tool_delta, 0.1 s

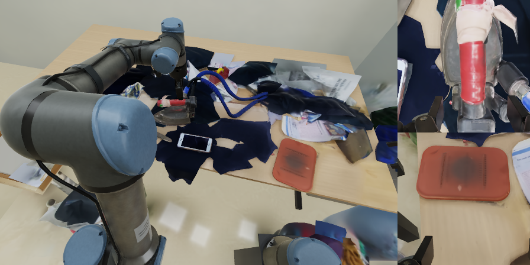R 673 589 294, -57 79 23, 39 1 92, 87. L -86 620 632, 0 100 0, -8 0 100, 62. Camera 806, 0 83 55, 100 0 0

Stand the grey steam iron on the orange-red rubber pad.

R500500500500500500501 L510501538500500496500
